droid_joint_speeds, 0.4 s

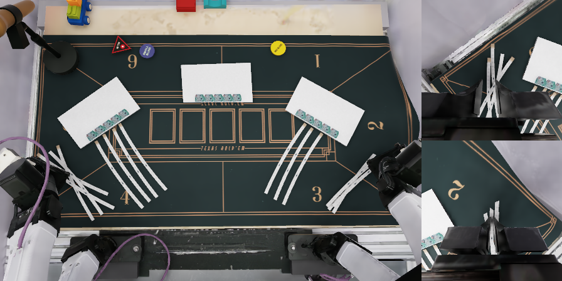R joints -32 83 29 2 14 19, 244 -493 21, 37 -53 -76, -82 -57 0, 6. L joints 29 66 22 -8 -18 -21, 207 461 43, 37 53 -76, 82 -57 0, 29. Camera 209 17 813, 12 -1 -99, -1 -100 1

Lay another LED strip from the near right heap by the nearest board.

[0.00, -0.04, 0.02, 0.01, -0.01, 0.00, 1.00, 0.00, 0.05, -0.04, 0.09, 0.00, 0.00, 0.70]
